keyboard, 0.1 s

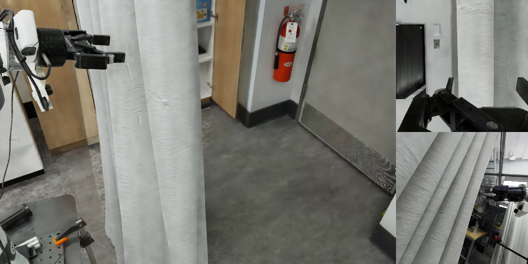R -175 344 703, 84 26 48, -50 0 87, 88. Camera 962, 0 64 77, 100 0 0

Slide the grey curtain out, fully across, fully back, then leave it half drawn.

> d13 r1 w8 i1 l2
